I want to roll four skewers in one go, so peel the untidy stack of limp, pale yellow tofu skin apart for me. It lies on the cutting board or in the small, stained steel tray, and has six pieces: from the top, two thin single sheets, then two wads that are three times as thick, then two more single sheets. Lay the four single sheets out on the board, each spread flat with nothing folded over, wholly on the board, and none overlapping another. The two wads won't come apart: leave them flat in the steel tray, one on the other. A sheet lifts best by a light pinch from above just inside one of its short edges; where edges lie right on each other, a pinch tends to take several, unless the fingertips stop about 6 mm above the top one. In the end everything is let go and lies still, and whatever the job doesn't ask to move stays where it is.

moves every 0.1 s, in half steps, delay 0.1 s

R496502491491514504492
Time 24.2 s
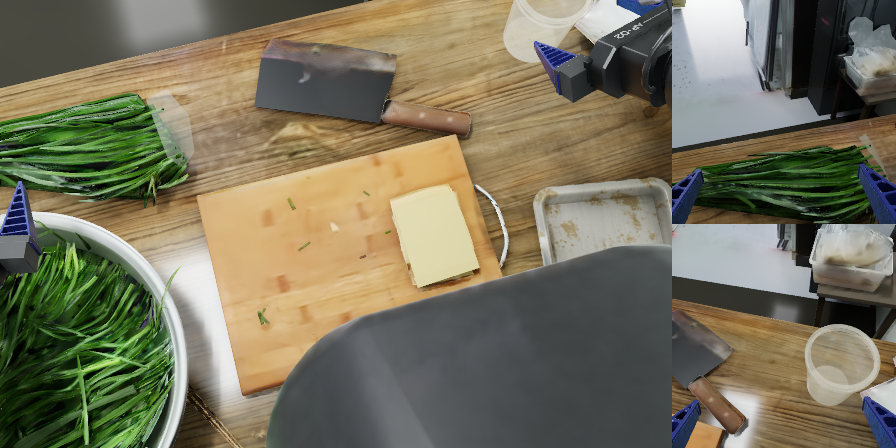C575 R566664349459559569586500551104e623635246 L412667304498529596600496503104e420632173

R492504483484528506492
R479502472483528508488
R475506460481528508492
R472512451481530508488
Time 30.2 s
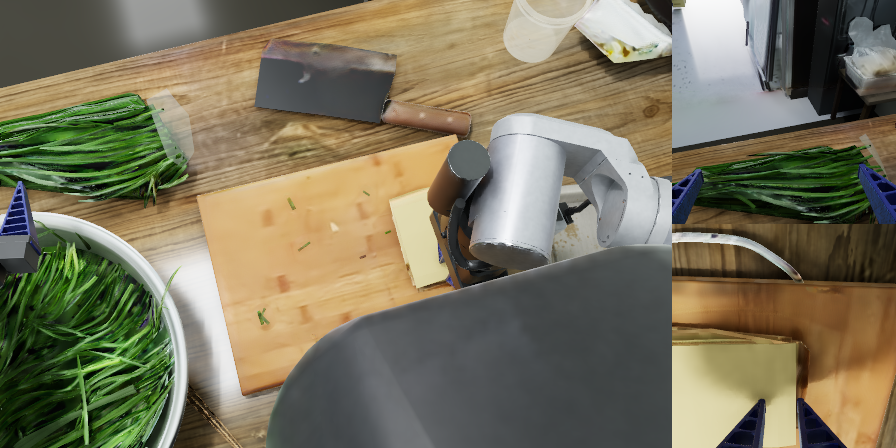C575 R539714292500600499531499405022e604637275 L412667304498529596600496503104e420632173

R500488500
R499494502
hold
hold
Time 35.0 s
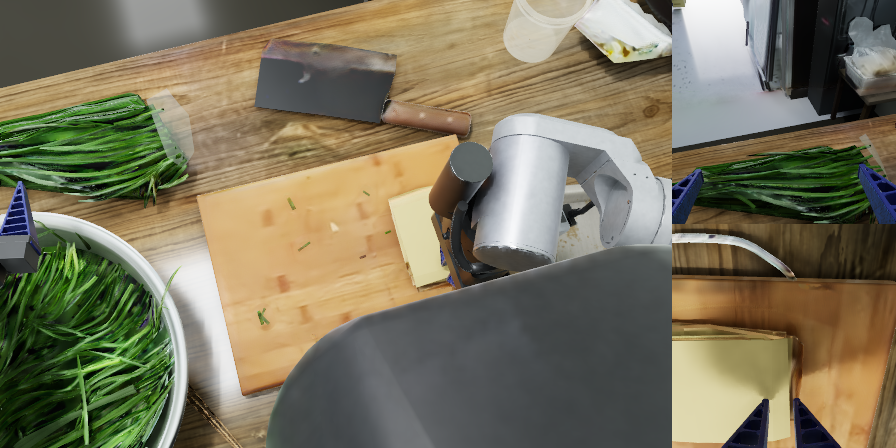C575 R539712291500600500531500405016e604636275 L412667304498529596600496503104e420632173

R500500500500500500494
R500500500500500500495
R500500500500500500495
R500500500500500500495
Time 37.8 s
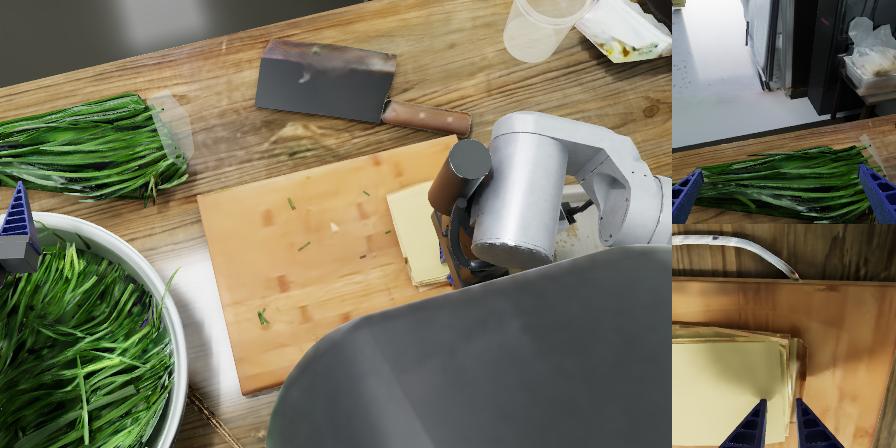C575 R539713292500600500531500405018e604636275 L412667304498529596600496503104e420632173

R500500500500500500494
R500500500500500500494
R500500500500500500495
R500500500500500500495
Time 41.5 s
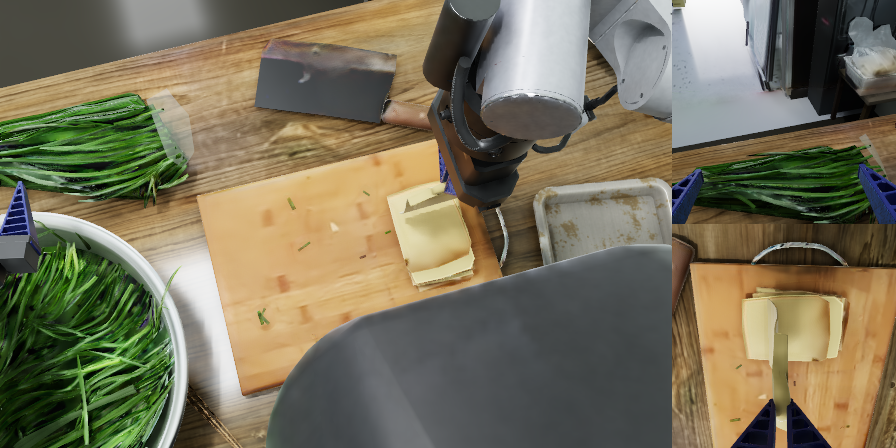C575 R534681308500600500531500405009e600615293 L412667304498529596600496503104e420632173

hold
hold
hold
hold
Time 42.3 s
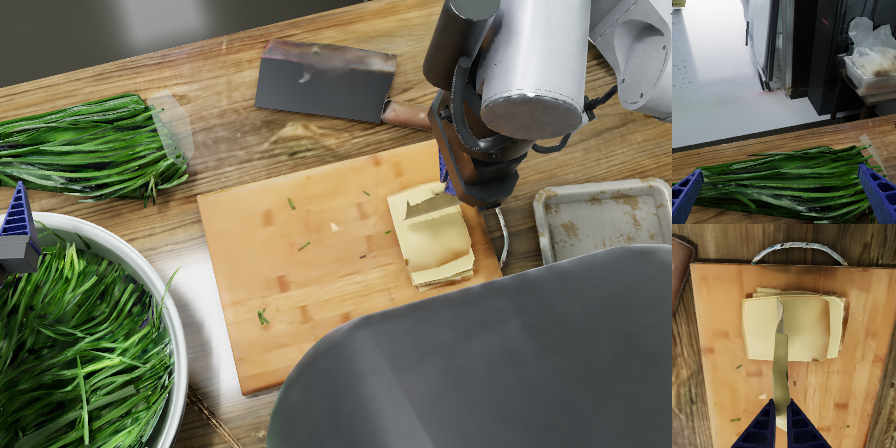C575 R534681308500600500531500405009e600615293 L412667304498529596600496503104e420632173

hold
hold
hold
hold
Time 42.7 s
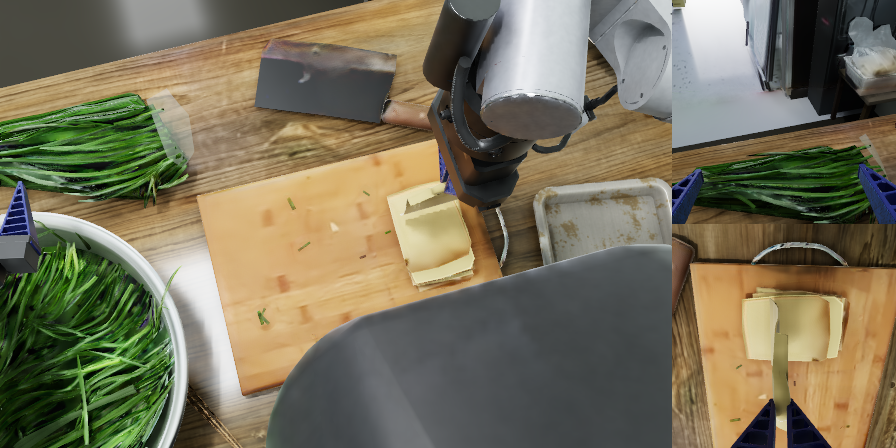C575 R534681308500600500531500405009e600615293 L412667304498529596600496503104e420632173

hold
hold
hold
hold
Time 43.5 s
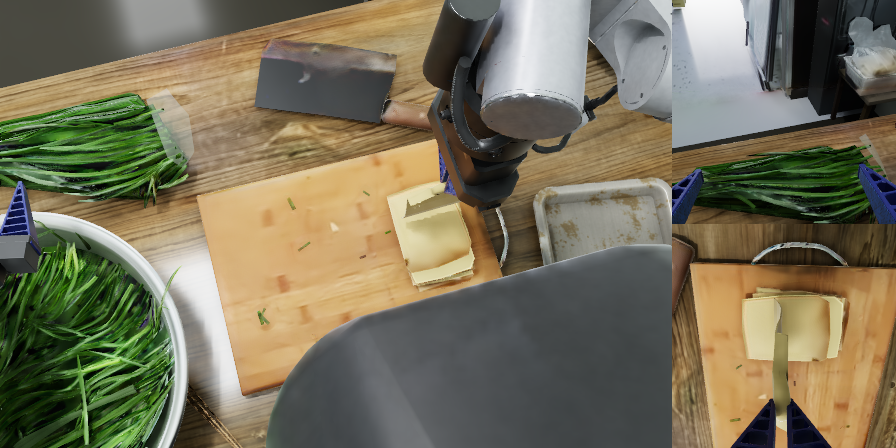C575 R534681308500600500531500405009e599616293 L412667304498529596600496503104e420632173

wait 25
R488500497
R476500496500502500500
R456500493
R447500490500502500500e458482524
R437502487e450478526
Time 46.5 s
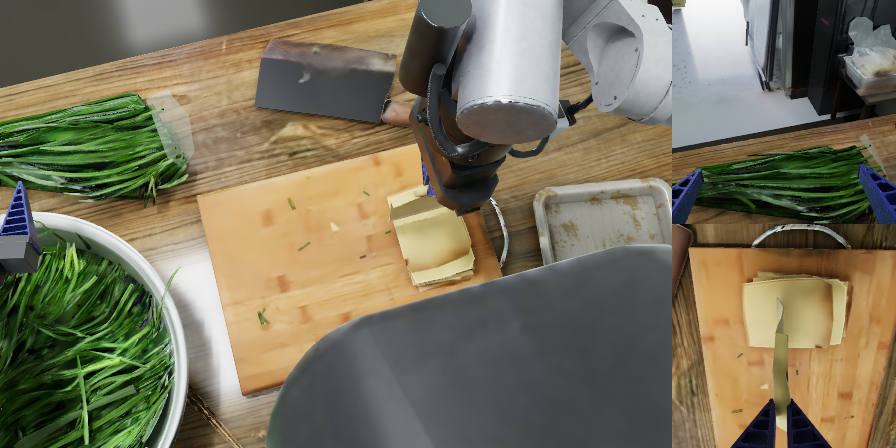C575 R526681306499600499529499404009e593616295 L412667304498529596600496503104e420632173

R435502489502502499500
R445504490
R451512489
R449524491500502500500e452496508
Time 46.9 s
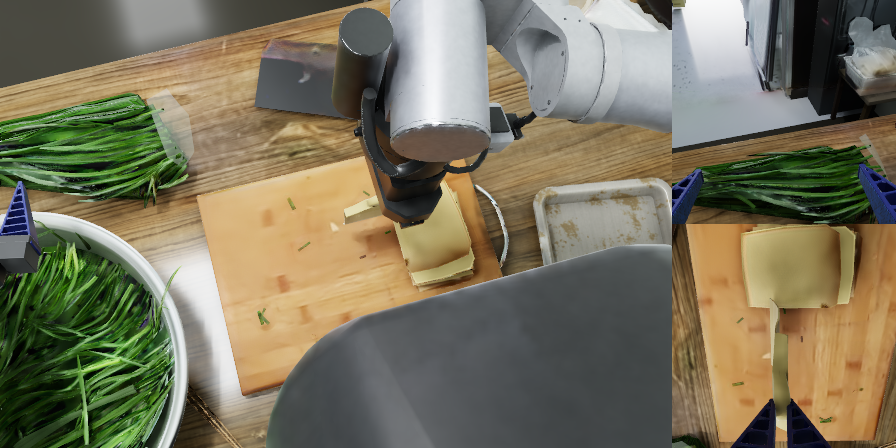C575 R515682305500600500527500404009e583615298 L412667304498529596600496503104e420632173

R457528482e463496507
R475526479500502500500
R492534467
R504544460
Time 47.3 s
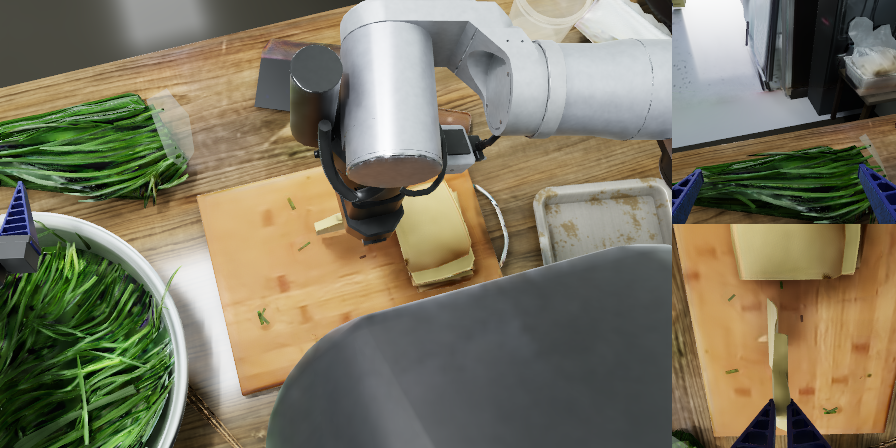C575 R508688300499600501525501403009e578617298 L412667304498529596600496503104e420632173

R512546447
R513544441
R510530455
R510530455
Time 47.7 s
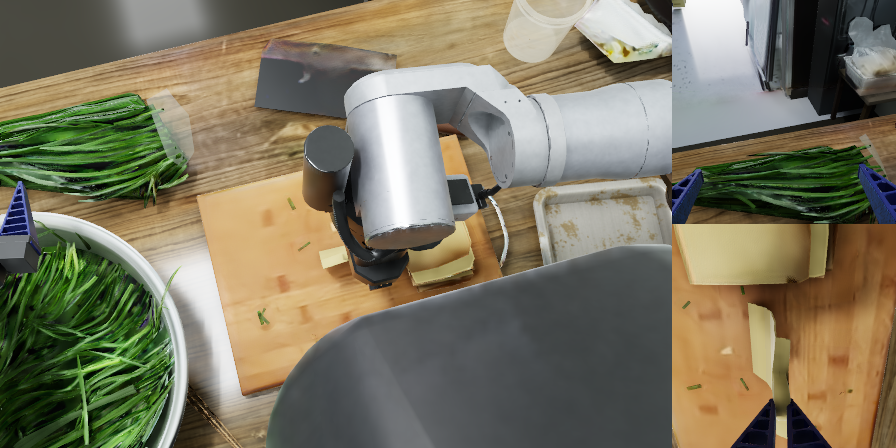C575 R511696291500600500526500403009e580622295 L412667304498529596600496503104e420632173

R511538449
R511536449
R510538453
R511546451
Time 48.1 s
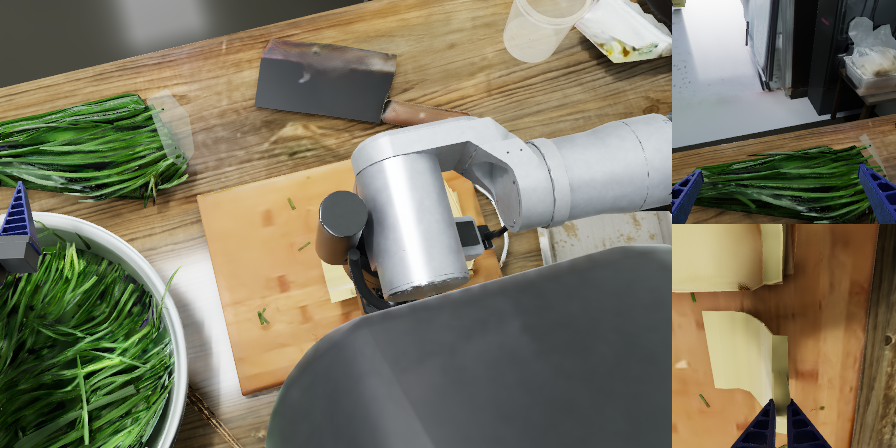C575 R513703283499600501525501403009e582627292 L412667304498529596600496503104e420632173

R511544449
R510544453
R510548455
R509532467
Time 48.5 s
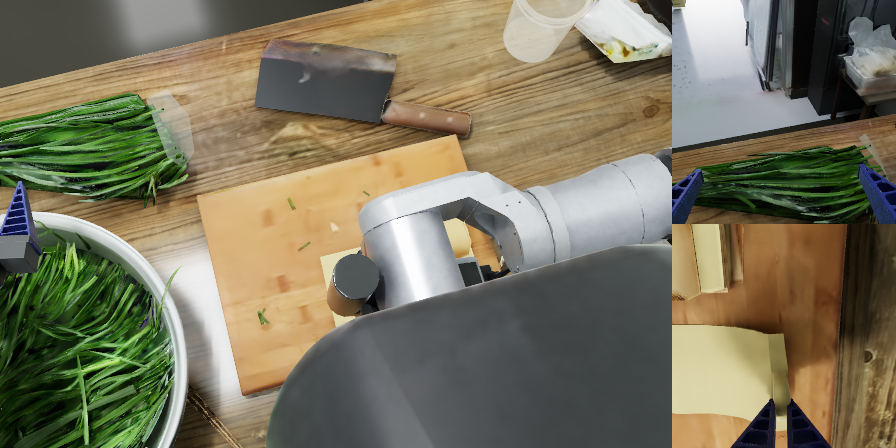C575 R515713273499600501526501403009e583632289 L412667304498529596600496503104e420632173

R505524481
R502530486
R504528485
R503518490
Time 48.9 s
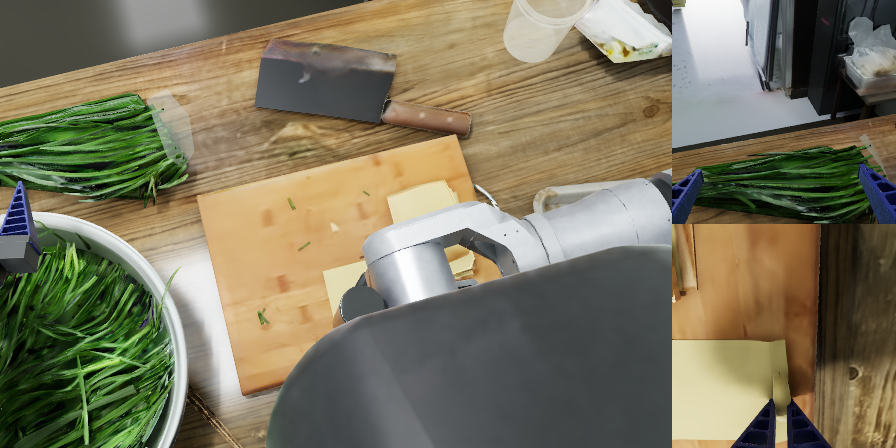C575 R516718270499600500526501403009e583635286 L412667304498529596600496503104e420632173

R501506496498500499514
R501500496498500499513
R501468498500500500508
R499438502
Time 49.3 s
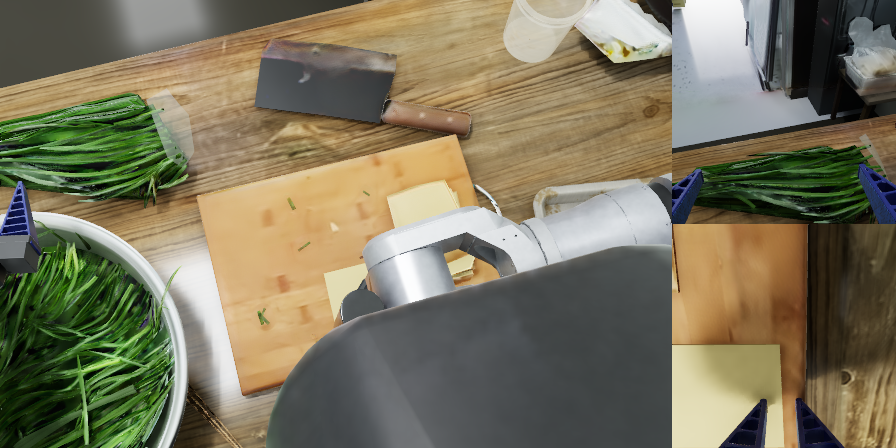C575 R517716269500600500526500403021e583635286 L412667304498529596600496503104e420632173

R494454500
R496486501
hold
hold
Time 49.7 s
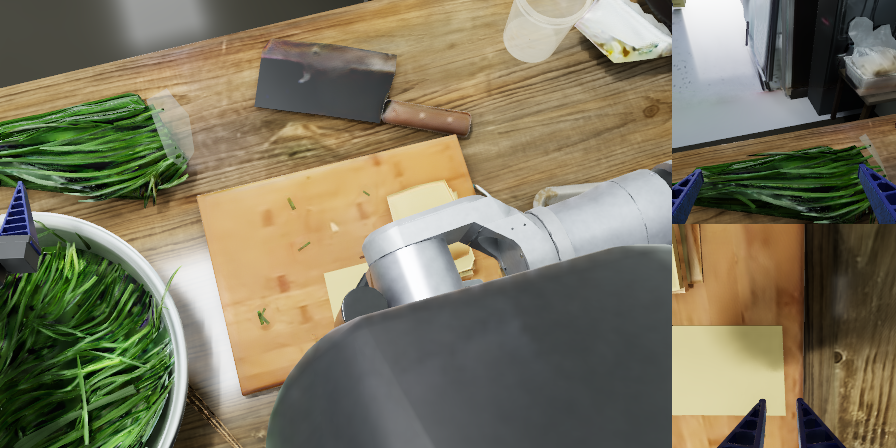C575 R516711270499600500526500403021e585631288 L412667304498529596600496503104e420632173

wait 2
R514484516
R529470532
R536478551
R540494554
R542500552
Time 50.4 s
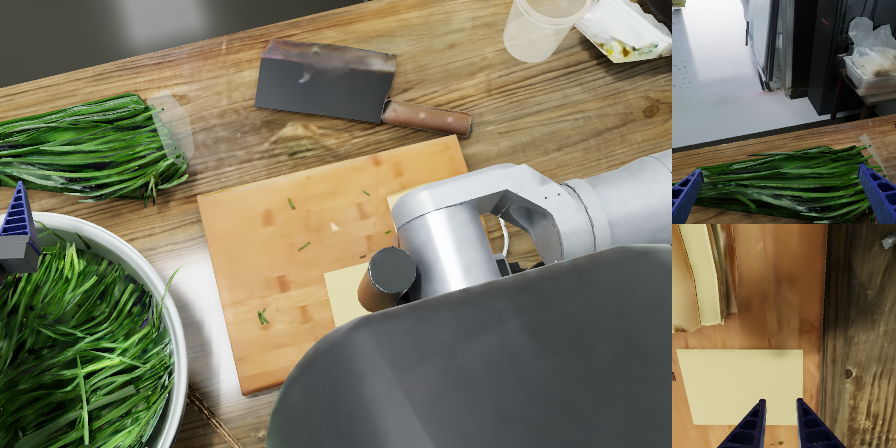C575 R524707278499600500527500404021e592626290 L412667304498529596600496503104e420632173

R544500551
R544500553
R539502550e536486491
R525502531e521496491
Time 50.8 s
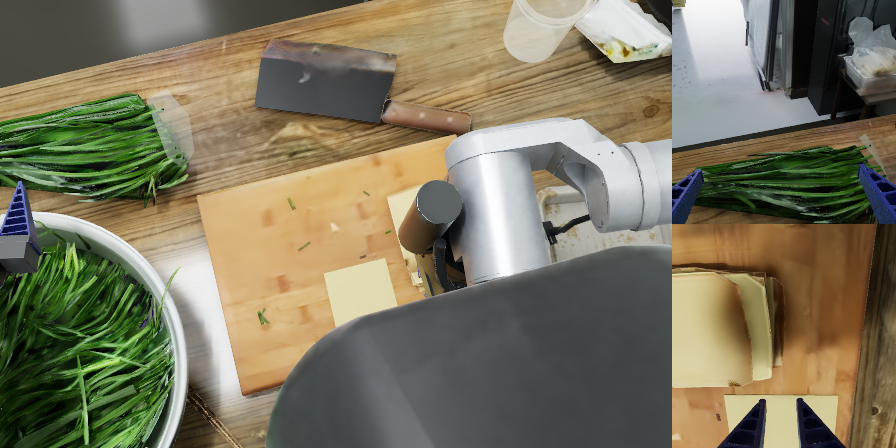C575 R533707289500600500527500404021e600621289 L412667304498529596600496503104e420632173

R519508522
R517512521
R519512522
R514510516
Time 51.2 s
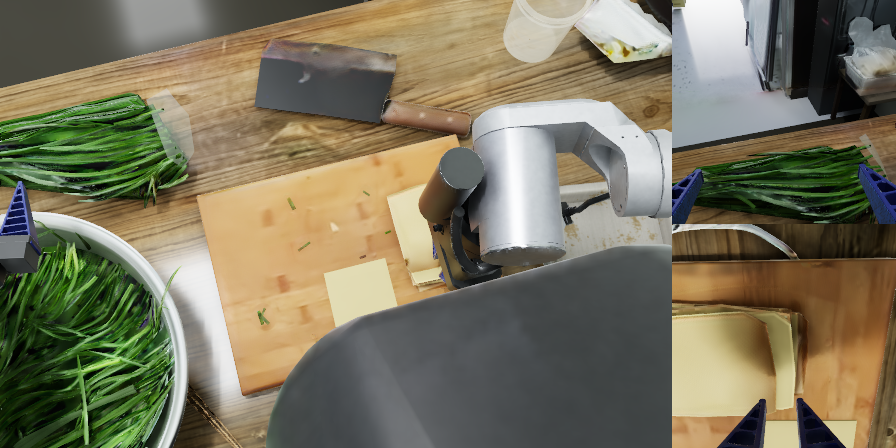C575 R537708293499600500526500404021e603621288 L412667304498529596600496503104e420632173

R508506510
R501510502
R499512502
R500514500
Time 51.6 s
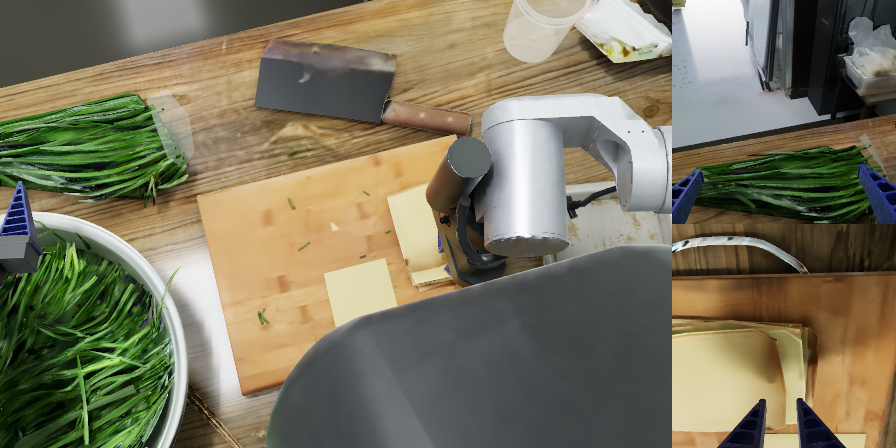C575 R538710294499600500526500403021e604621288 L412667304498529596600496503104e420632173

R500514500
R499514498
R499514498
R501510498
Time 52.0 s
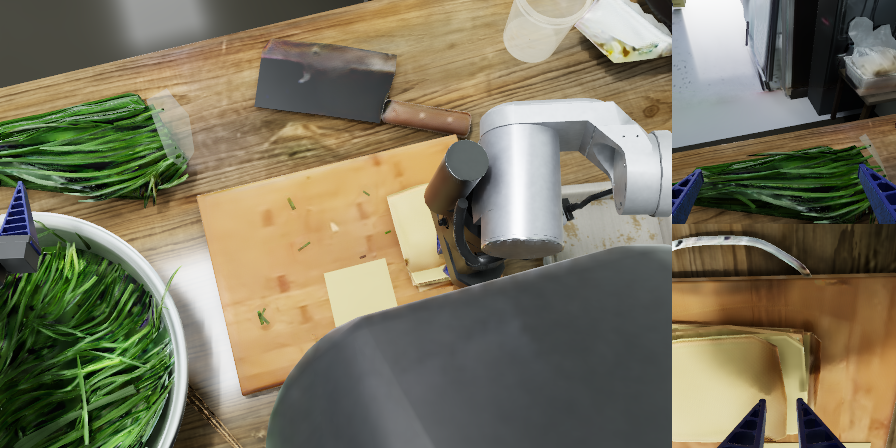C575 R537713294499600500526500403021e604622287 L412667304498529596600496503104e420632173

R501504498
hold
hold
hold
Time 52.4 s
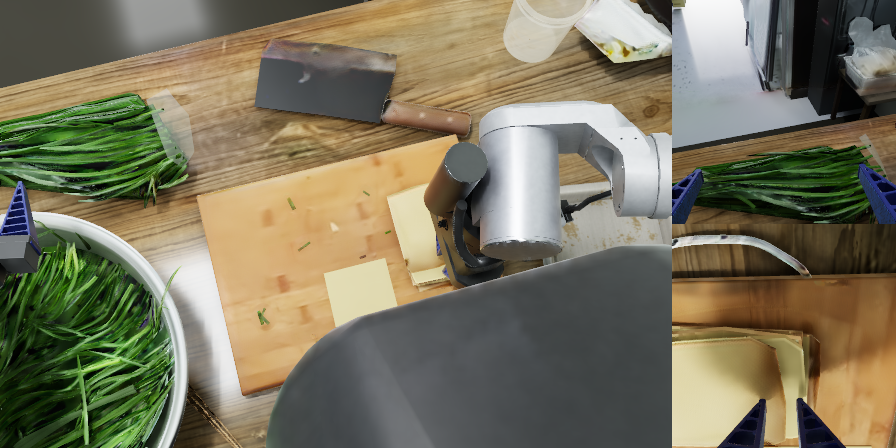C575 R538713294499600500526500403021e603622287 L412667304498529596600496503104e420632173

R497502503
R497504505
R497502503500500500495
R498500501500500500495
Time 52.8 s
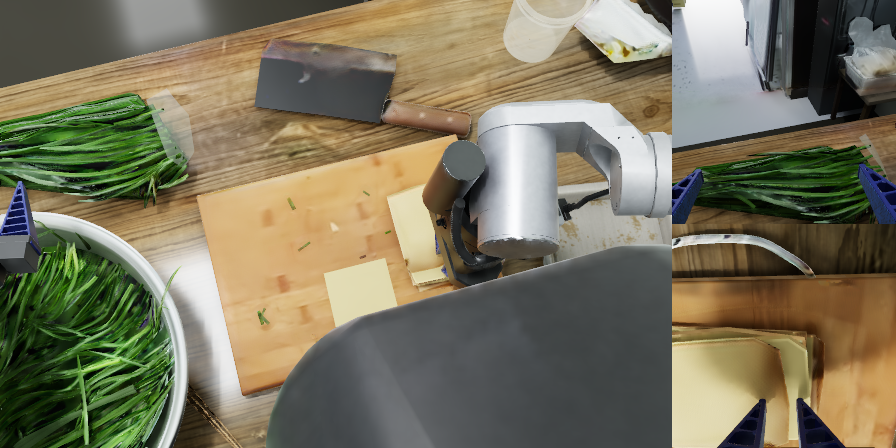C575 R537713295499600500526500403020e603622287 L412667304498529596600496503104e420632173

R498500499500500500494
R500500500500500500494
R500500500500500500494
R500500500500500500495
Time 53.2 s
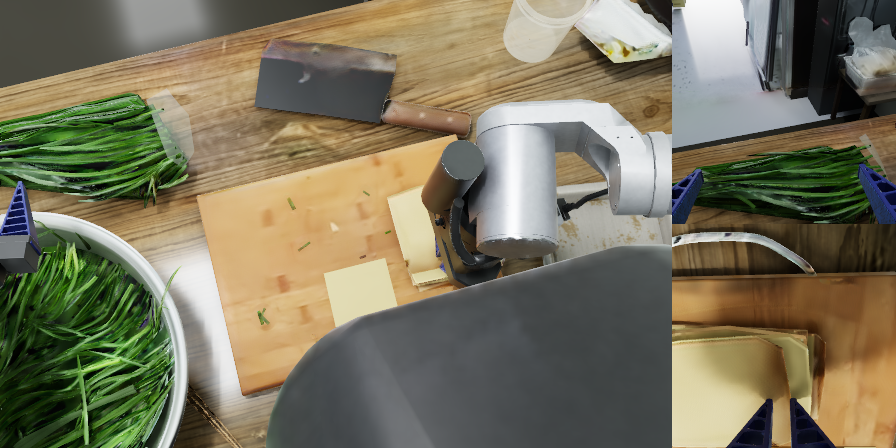C575 R537713295499600500526500403011e603622287 L412667304498529596600496503104e420632173

R500500500500500500495
R500500500500500500495
R500500500500500500495
R500500500500500500495
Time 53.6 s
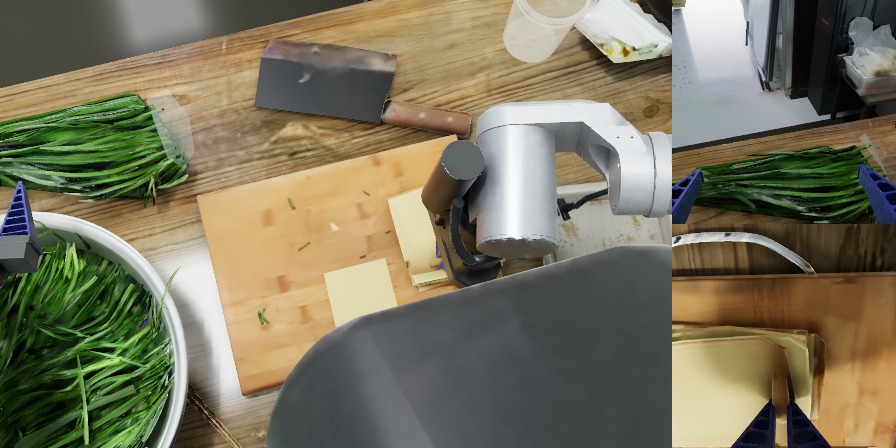C575 R537713295499600500526500403009e603622287 L412667304498529596600496503104e420632173

R500500500500500500507
hold
hold
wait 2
R499470504
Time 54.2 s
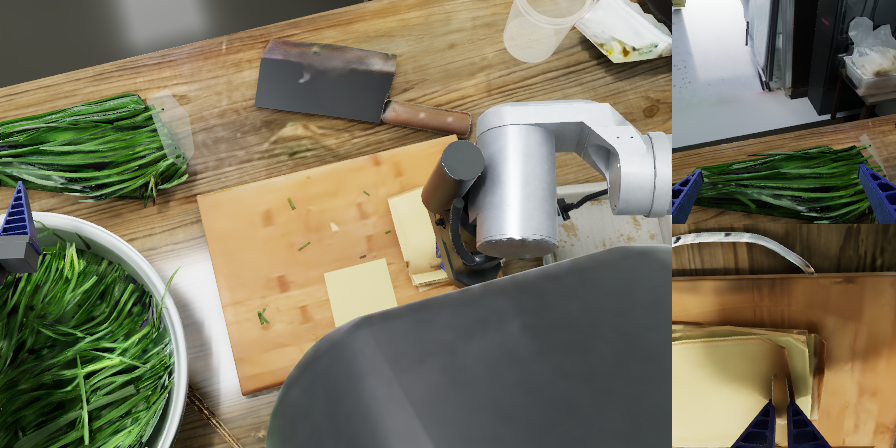C575 R537713295499600500526500403009e603621288 L412667304498529596600496503104e420632173

R498442508
R491424527
R488422536
R485426550
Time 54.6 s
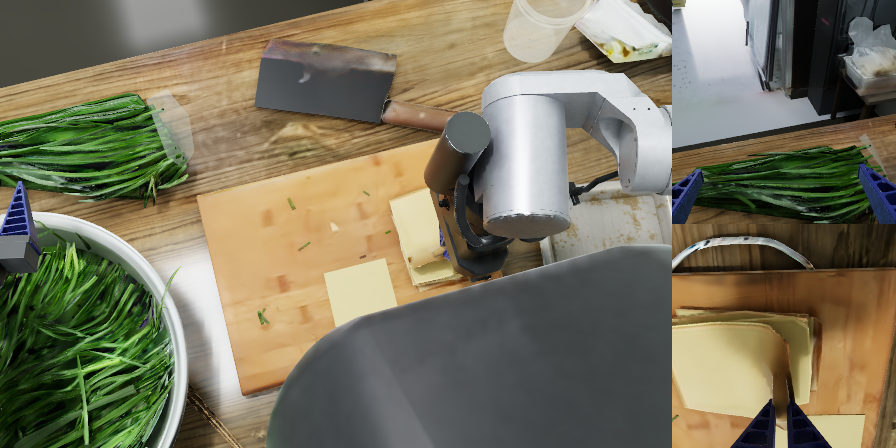C575 R536700298500600499526499403009e603616291 L412667304498529596600496503104e420632173

R483432556
R486444554
R490456547e485492510
R493464533e488496507
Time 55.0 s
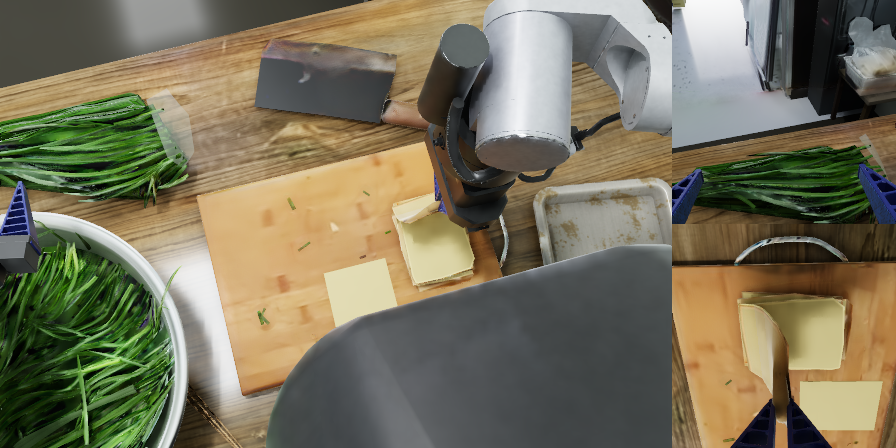C575 R534688308500600500526500404009e601610294 L412667304498529596600496503104e420632173

R492466523
R494464515
R496460509
R498476506
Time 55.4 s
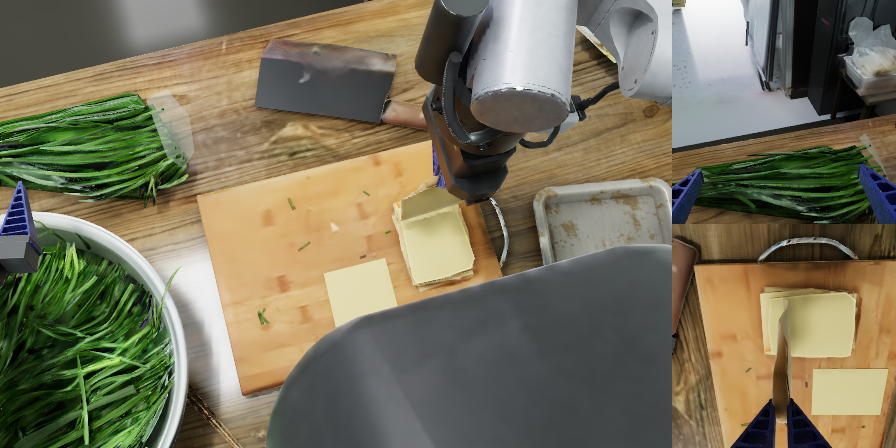C575 R533681311500600499526500403009e599608296 L412667304498529596600496503104e420632173

R499492504
hold
hold
hold
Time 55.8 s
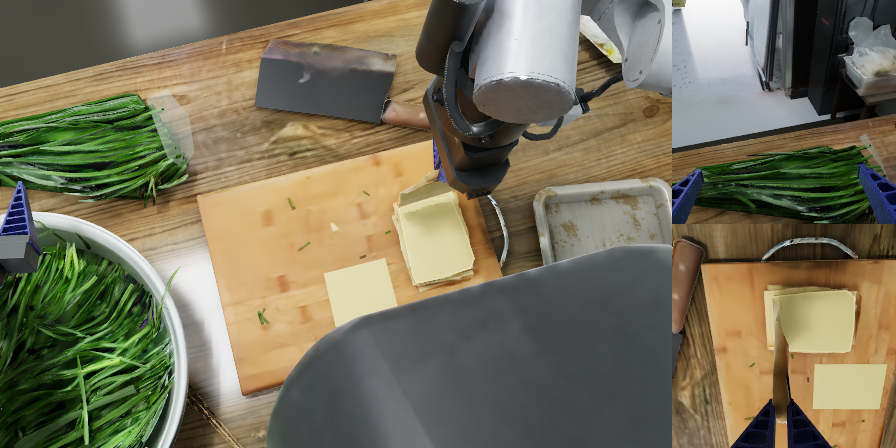C575 R532680312499600500526500403009e599607296 L412667304498529596600496503104e420632173

hold
hold
hold
hold
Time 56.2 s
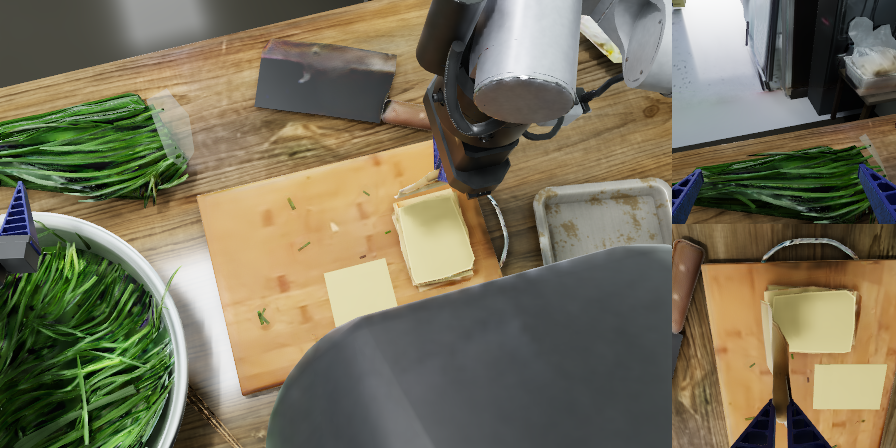C575 R532680312499600500526500403009e599607296 L412667304498529596600496503104e420632173

hold
hold
hold
hold
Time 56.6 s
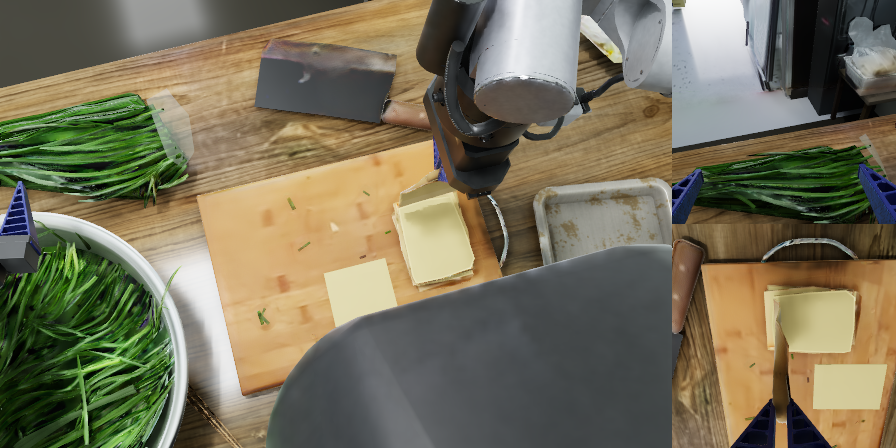C575 R532680312499600500526500403009e599607296 L412667304498529596600496503104e420632173

hold
hold
hold
hold
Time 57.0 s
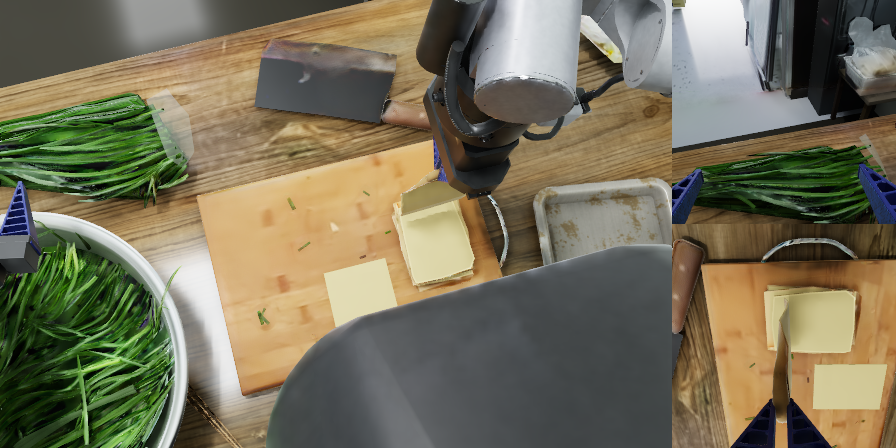C575 R532680312499600500526500403009e599607296 L412667304498529596600496503104e420632173

hold
hold
hold
hold
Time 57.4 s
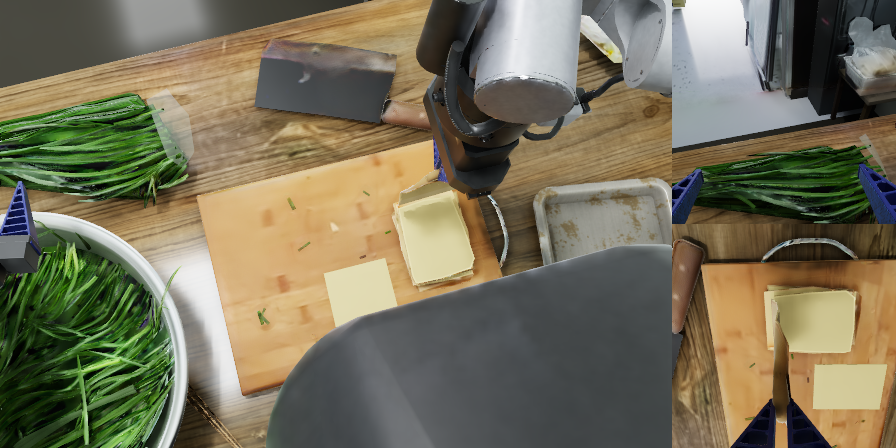C575 R532680312499600500526500403009e599607296 L412667304498529596600496503104e420632173

hold
hold
hold
hold
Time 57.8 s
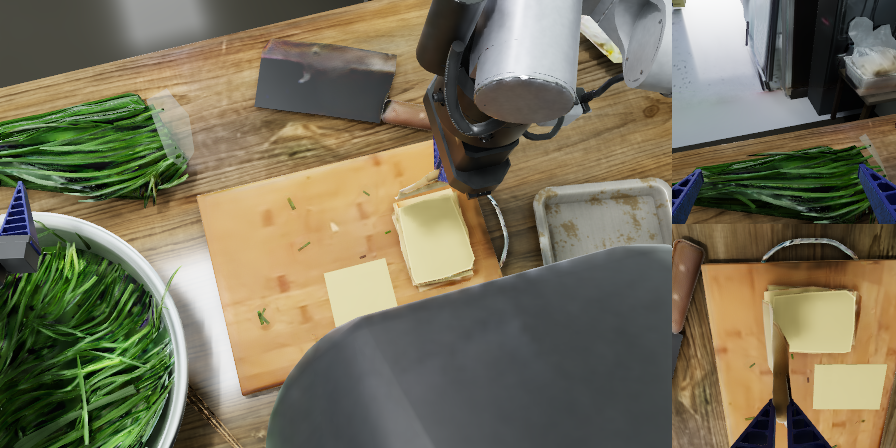C575 R532680312499600500526500403009e599607296 L412667304498529596600496503104e420632173

hold
hold
hold
hold
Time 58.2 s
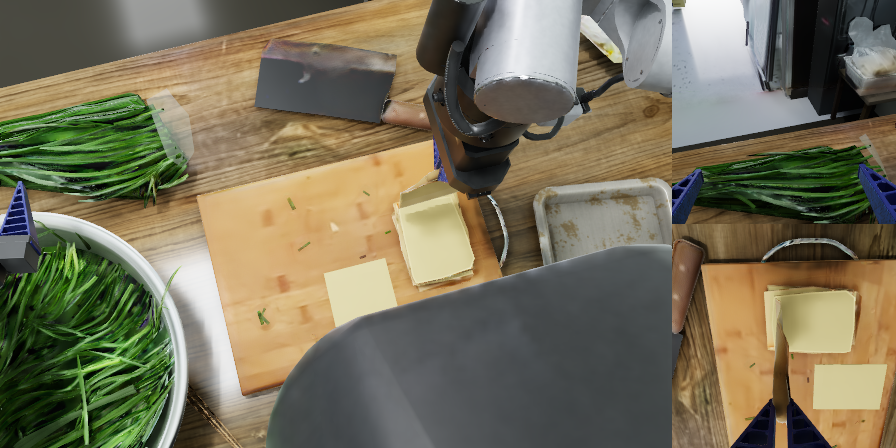C575 R532680312499600500526500403009e599607296 L412667304498529596600496503104e420632173

hold
hold
hold
hold
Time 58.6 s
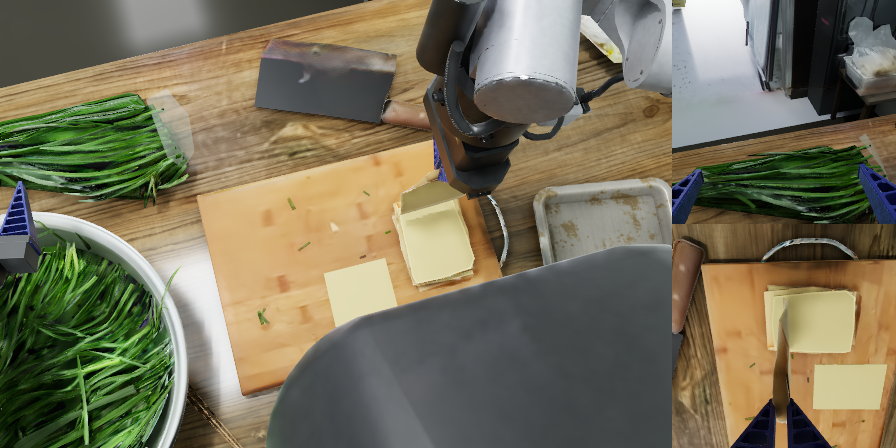C575 R533680312499600500526500403009e598608296 L412667304498529596600496503104e420632173

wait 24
R486500498
R472500497
R450500493
R436500491
R428500491
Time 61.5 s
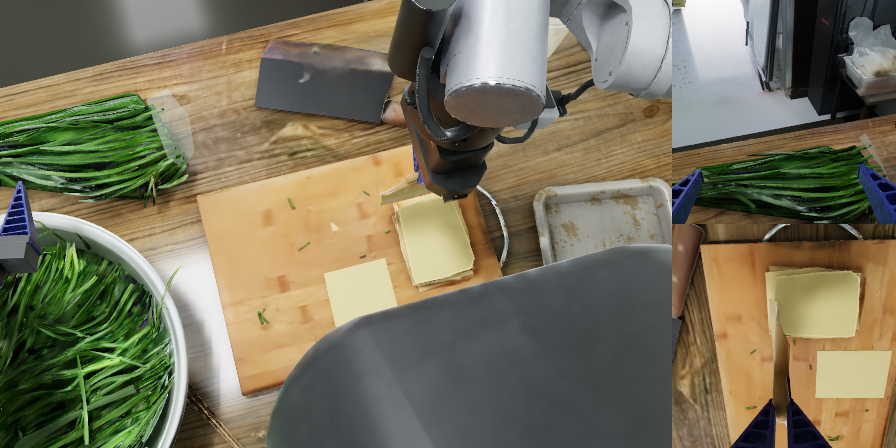C575 R523680310499600500526500403009e591609298 L412667304498529596600496503104e420632173

R430500492
R434500493
R434500493e433490511
R432500492e431486509
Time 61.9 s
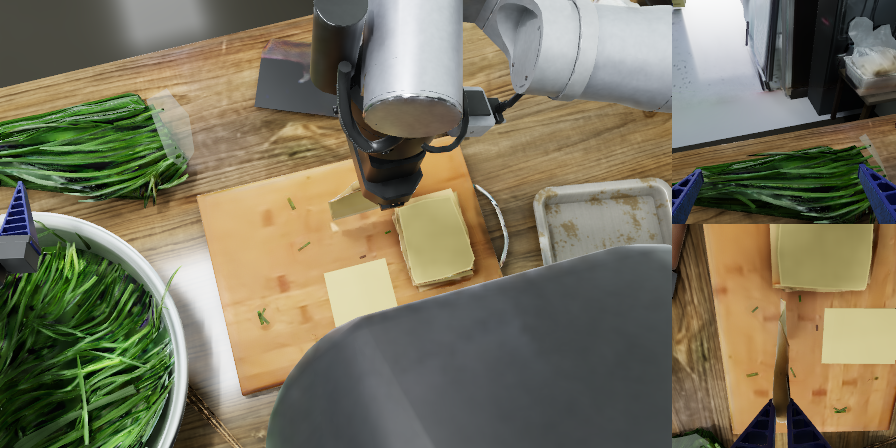C575 R509680308499600500526500403009e577610300 L412667304498529596600496503104e420632173

R432500492
R432500490
R432500492
R434500493
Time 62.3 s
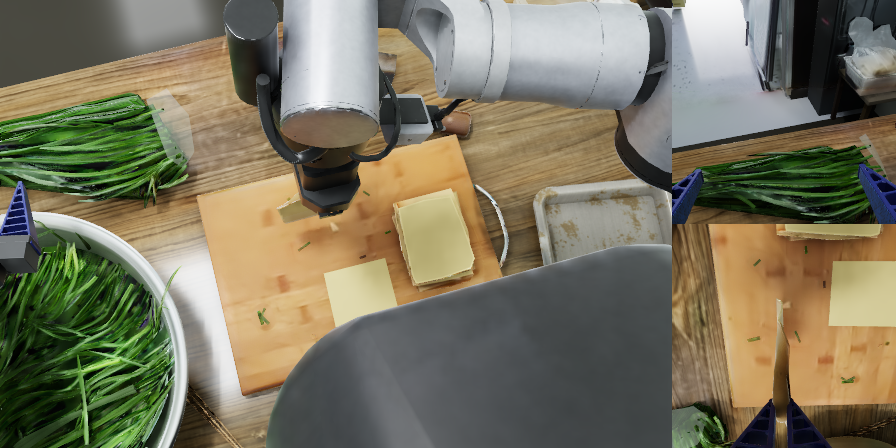C575 R494680306499600500526500404009e563609300 L412667304498529596600496503104e420632173

R436510493
R434520493
R460516496
R476516489
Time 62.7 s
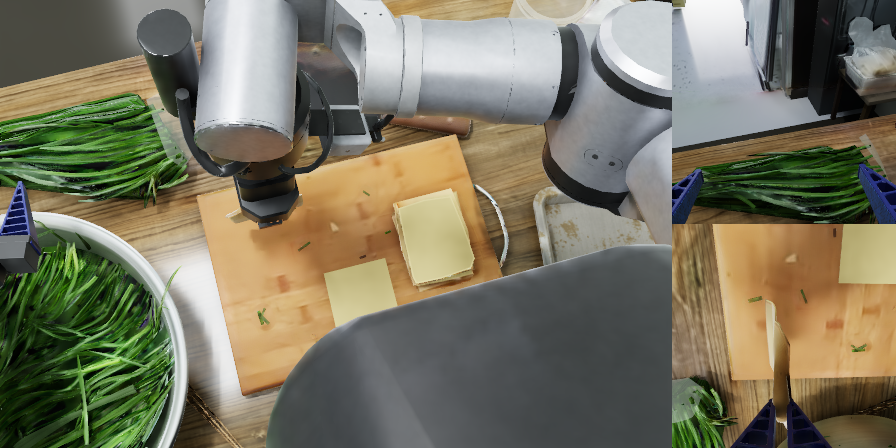C575 R483682304499600500526500403009e552610298 L412667304498529596600496503104e420632173

R476524481
R486536465
R506546462
R513548450
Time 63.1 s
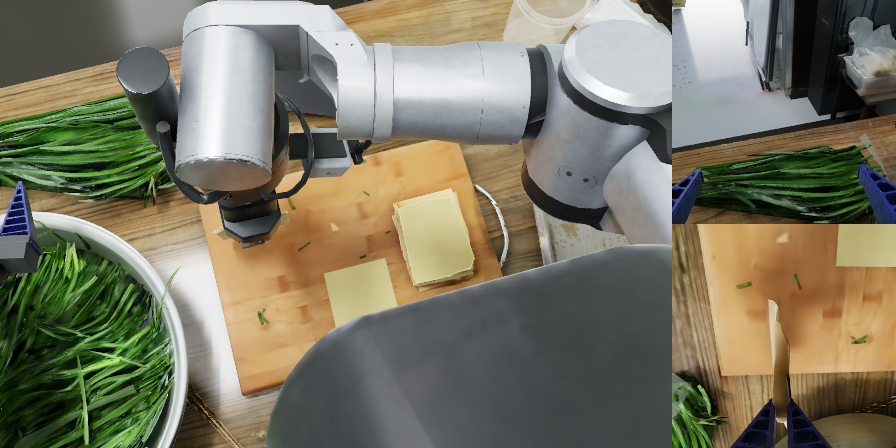C575 R480689299499600500526500403009e549613296 L412667304498529596600496503104e420632173

R515544444e511520497
R512532456e509512498
R514532456
R514538448
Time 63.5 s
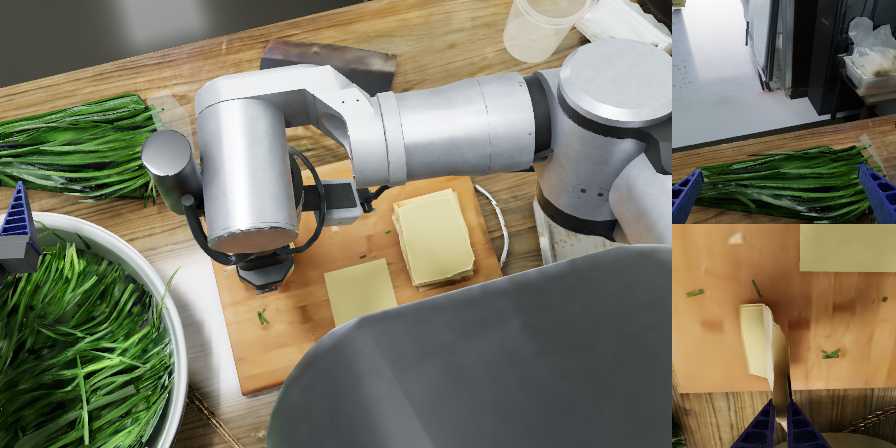C575 R483697290499600500525501403009e552617295 L412667304498529596600496503104e420632173

R513536450
R510540453
R511548451
R513546450
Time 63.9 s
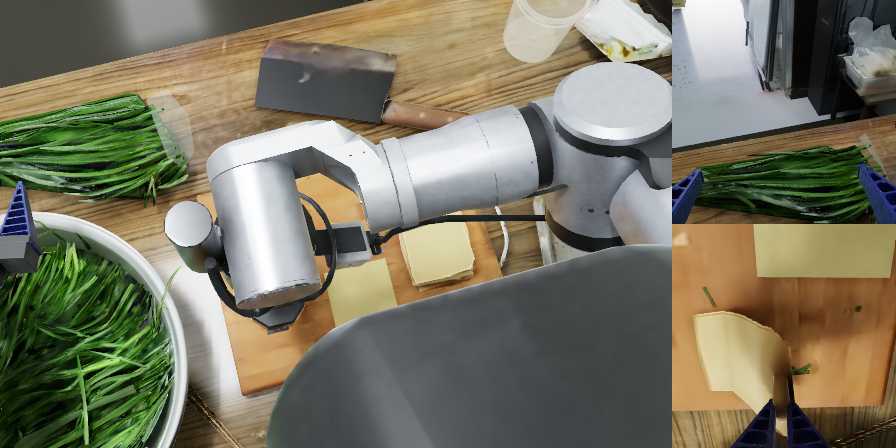C575 R486705280499600501525501403009e553623293 L412667304498529596600496503104e420632173

R512546454
R510550453
R509534467
R505526481
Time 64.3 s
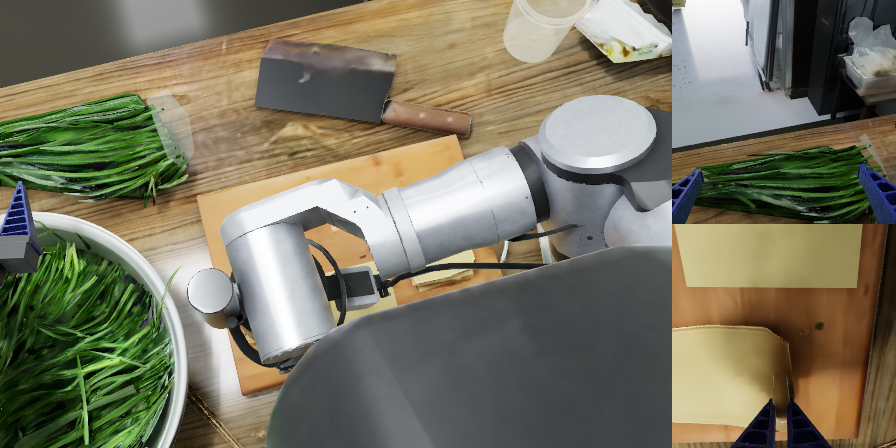C575 R488714272500600500526500403009e554628289 L412667304498529596600496503104e420632173

R502530486
R504528485
R503518490
R501506496500500500514
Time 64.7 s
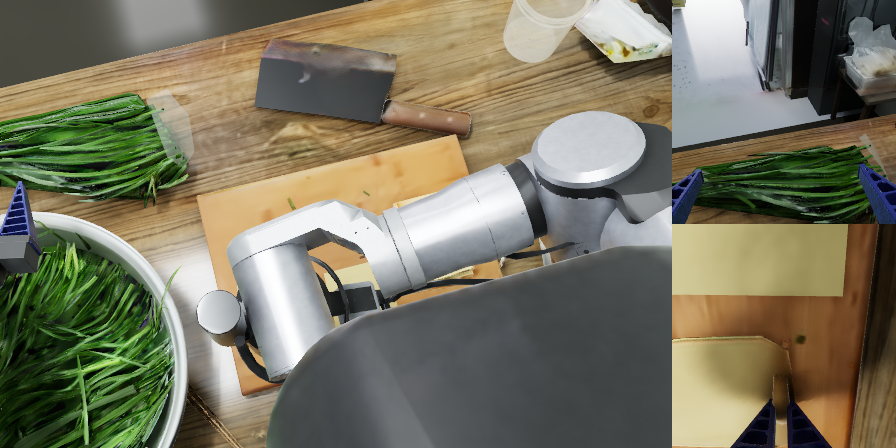C575 R488718270499600500526500403009e554630288 L412667304498529596600496503104e420632173

R501500498500500500513
R501468498498500499509
R500438500
R493454502
